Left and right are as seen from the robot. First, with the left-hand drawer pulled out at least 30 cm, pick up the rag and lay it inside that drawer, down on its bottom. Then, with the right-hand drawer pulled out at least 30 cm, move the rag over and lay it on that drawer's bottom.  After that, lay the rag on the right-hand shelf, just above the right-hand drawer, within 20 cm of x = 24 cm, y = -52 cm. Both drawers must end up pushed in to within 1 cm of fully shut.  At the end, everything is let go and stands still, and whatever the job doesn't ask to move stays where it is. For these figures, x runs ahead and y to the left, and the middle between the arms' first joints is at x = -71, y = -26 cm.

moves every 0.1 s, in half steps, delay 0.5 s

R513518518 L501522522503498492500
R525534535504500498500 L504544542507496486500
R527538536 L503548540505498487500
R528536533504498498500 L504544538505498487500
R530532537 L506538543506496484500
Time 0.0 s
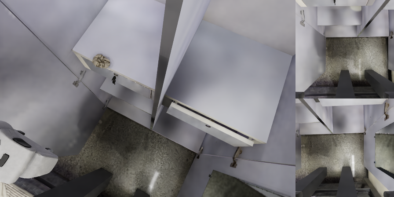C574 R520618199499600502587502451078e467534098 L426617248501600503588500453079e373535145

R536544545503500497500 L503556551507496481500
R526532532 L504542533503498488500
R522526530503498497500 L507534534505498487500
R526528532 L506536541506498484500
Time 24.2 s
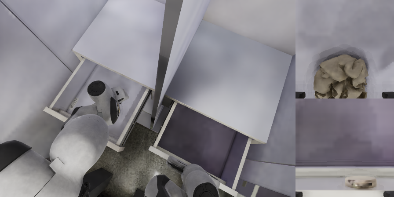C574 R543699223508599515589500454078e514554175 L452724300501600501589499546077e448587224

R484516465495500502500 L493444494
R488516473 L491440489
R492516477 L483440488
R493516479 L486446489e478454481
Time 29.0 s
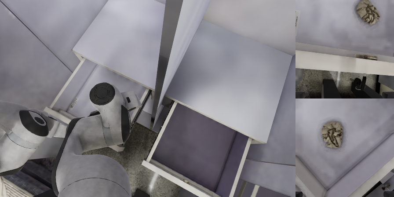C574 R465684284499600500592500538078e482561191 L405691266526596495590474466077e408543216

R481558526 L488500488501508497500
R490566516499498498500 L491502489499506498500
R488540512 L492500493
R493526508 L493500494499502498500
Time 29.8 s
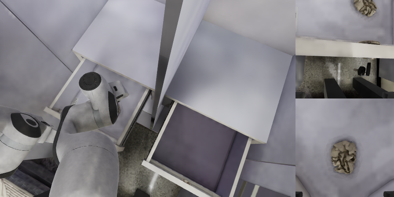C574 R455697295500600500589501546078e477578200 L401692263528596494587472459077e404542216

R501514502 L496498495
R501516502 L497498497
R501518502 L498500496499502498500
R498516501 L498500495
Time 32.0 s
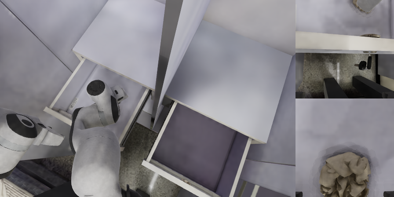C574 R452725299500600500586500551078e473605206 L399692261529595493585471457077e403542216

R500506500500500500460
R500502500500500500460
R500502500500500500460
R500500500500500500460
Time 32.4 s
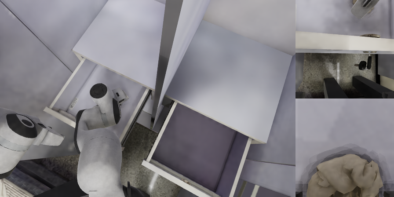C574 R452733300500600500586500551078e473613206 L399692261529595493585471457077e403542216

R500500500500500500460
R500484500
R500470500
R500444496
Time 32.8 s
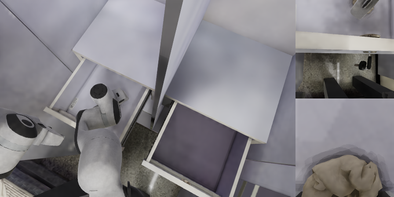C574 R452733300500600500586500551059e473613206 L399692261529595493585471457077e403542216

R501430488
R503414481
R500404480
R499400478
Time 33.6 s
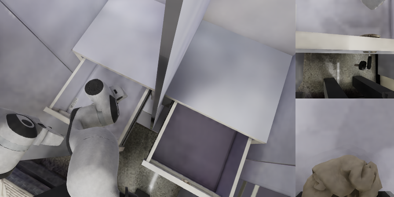C574 R452714298501600500586499551059e474595205 L399692261529595493585471457077e403542216

R500484491
R501512497
R500506500
R498492501
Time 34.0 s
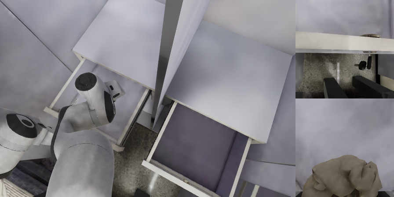C574 R452696296500600501586499551059e475580201 L399692261529595493585471457077e403542216

R499496498
hold
hold
hold
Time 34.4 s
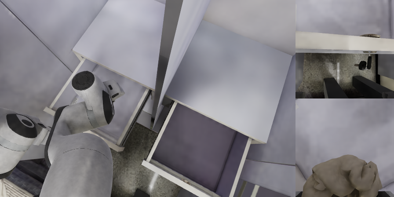C574 R452693294500600500586500551059e476575199 L399692261529595493585471457077e403542216

hold
R522498481500508500490
R547494463500518500490
R549492463500516500490
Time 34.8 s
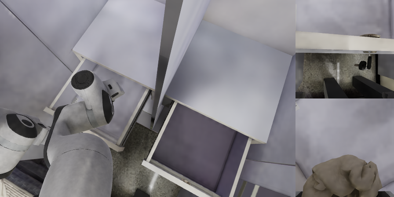C574 R452692294500600500586500551059e476574199 L399692261529595493585471457077e403542216

R543490465500516500490
R542492461500520500490
R556492453500522500490
R539492469501514502490
R534494474501514502490
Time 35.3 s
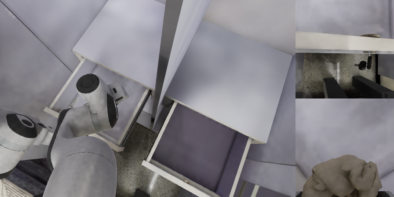C574 R459691289500600500590500543059e478570197 L399692261529595493585471457077e403542216

R541494468500518500490
R563492454500522500490
R542492472500514500490
R535496475500514500490
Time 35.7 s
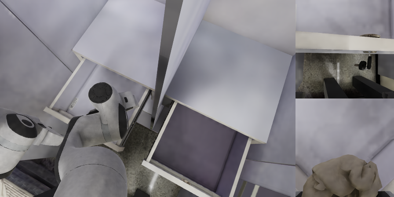C574 R469690282500600500595500531059e481564193 L399692261529595493585471457077e403542216

R543498474500518500490
R566494461500520500490
R544494476501512502490
R537496479500512500490
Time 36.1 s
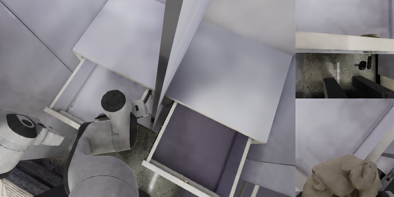C574 R478689275500600500598500519059e484559190 L399692261529595493585471457077e403542216

R543498478500516500490
R568498467500520500490
R546496479503512501490
R538498483500510500490
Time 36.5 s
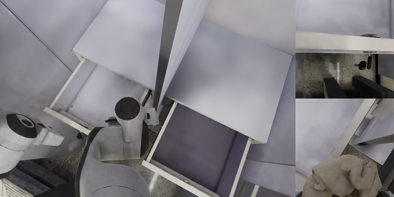C574 R489688270500600500600500507059e488557187 L399692261529595493585471457077e403542216

R544498480500516500490
R571498472500520500490
R549496482500512500490
R540500486500510500490
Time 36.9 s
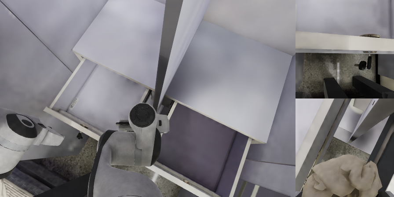C574 R499688265500600500600500496059e491555185 L399692261529595493585471457077e403542216

R544500487500514500490
R572502479500518500490
R549500487500510500490
R540500491500508500490
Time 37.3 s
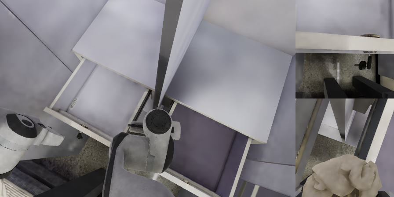C574 R508688261500600500599500486059e494554183 L399692261529595493585471457077e403542216

R547502492500510500490
R577504485500512500490
R551504490501506502490
R540502495501506502490
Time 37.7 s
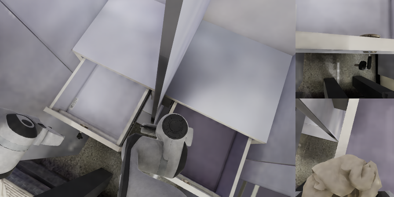C574 R521688258500600500597500476059e498554182 L399692261529595493585471457077e403542216

R545502497500510500490
R576504490498512501490
R551504492498508501490
R540506497501508502490
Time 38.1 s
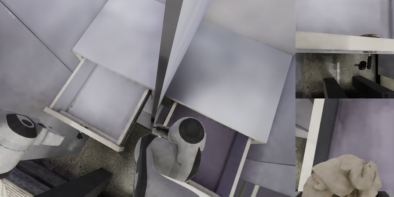C574 R532689255501600500595500470059e502554182 L399692261529595493585471457077e403542216

R545508497500510500490
R575514490500512500490
R551510492498508501490
R529526500501504502490
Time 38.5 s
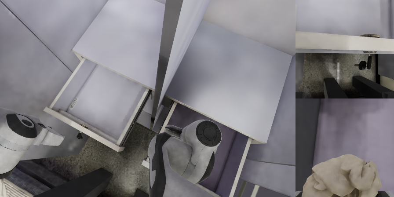C574 R542690254500600500593499464059e506556182 L399692261529595493585471457077e403542216

R523544503501506502490
R545562497500508500490
R537568494
R512564503
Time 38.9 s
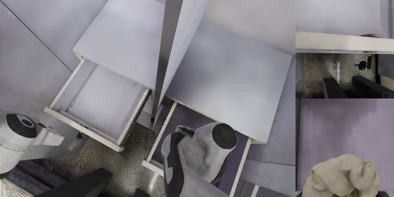C574 R555692252500600500590499457058e511560183 L399692261529595493585471457077e403542216

R498570505
R502544504
R505542502
R503548503
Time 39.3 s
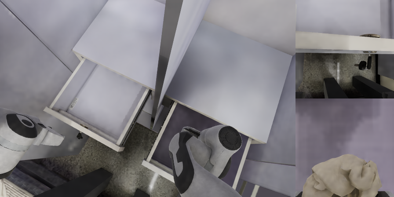C574 R560701251500600499589500454058e515566185 L399692261529595493585471457077e403542216

R501564502
R501568502
R502556504
R503546503
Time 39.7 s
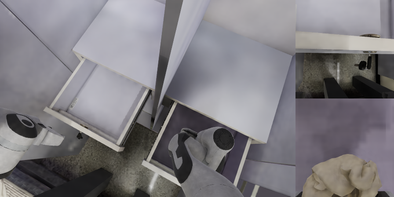C574 R560713252500600500589500454058e519576190 L399692261529595493585471457077e403542216

R503540503
R502522504
R502512504
R501506502500500500521
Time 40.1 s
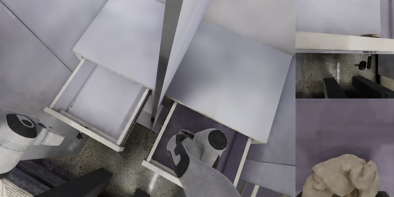C574 R560725251500600499589500454058e520585192 L399692261529595493585471457077e403542216

R502504499500500500521
R503500501500500500521
hold
R503490501
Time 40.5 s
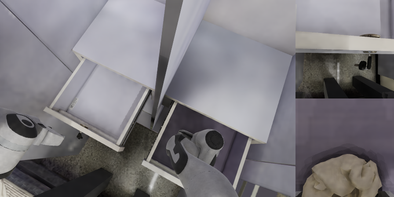C574 R560733252500600500589500454058e522591194 L399692261529595493585471457077e403542216

R502482499
R498460495
R495444489
R487428477502500499500
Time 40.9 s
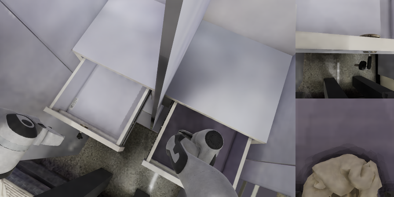C574 R560733252500600500589500454077e522591194 L399692261529595493585471457077e403542216

R483424468504500498500
R479424459507500497500
R479426459507500497500
R486456473
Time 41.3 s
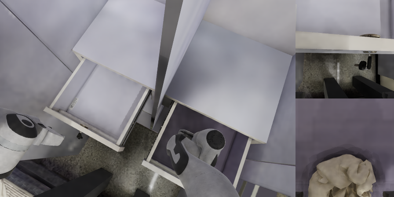C574 R560726251500600500589500454077e521585192 L399692261529595493585471457077e403542216

R495486489
R501506502
R501506502
hold
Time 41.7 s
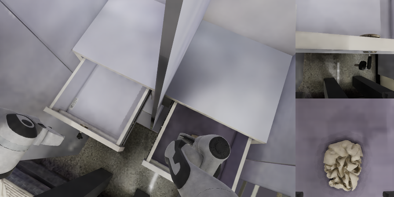C574 R557711245502600504589500454077e518573188 L399692261529595493585471457077e403542216

hold
hold
hold
R507524515504500498500
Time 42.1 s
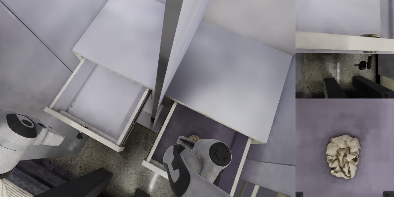C574 R556710243502600504589500454077e518569186 L399692261529595493585471457077e403542216

R513550529507498497500
R512546526507498497500
R511546524505498498500
R512542527507498497500
R509540525
R505552511
R505546506
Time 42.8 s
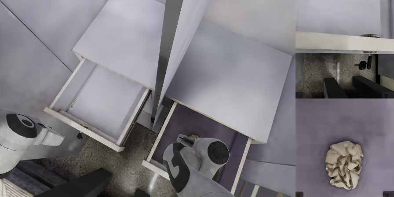C574 R557715247504600507589500455077e519573188 L399692261529595493585471457077e403542216

R505548511
R505546506
R502524505
R502514504
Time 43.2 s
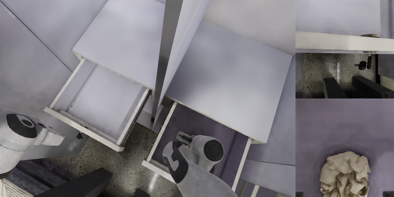C574 R559724251505599511590500456077e522583191 L399692261529595493585471457077e403542216

R501508502500500500460
R501508502500500500460
R501504502500500500460
R499504498500500500460
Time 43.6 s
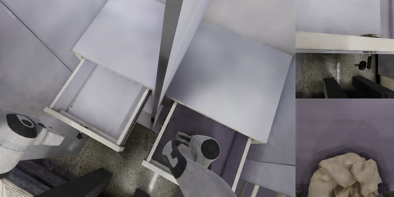C574 R560732252505599511590500456077e523591193 L399692261529595493585471457077e403542216

R499502498500500500460
R499502498500500500460
R499486498
R498472496
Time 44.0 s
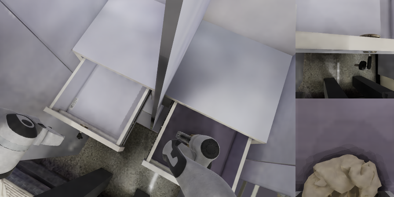C574 R560733252505599511590500456059e523592193 L399692261529595493585471457077e403542216

R500442500
R502422505
R504404509
R505396511
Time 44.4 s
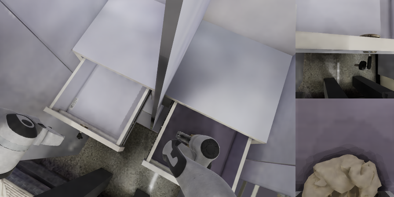C574 R560733252505599511590500456059e523590193 L399692261529595493585471457077e403542216

R504392509
R504394509
R504396509
R504396509
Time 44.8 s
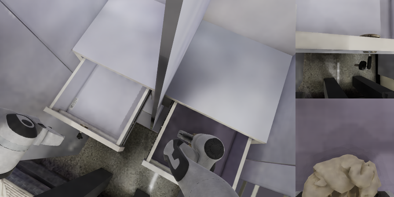C574 R560721253506599512590500456059e521582191 L399692261529595493585471457077e403542216

R502438504
R499480498
R498512496
R501506502
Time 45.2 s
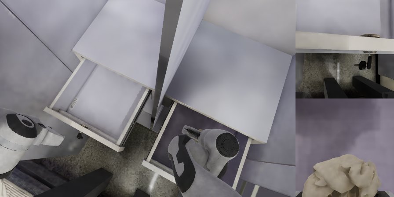C574 R562697256505599512590500456059e517566184 L399692261529595493585471457077e403542216

R501492502
R500494500
hold
hold
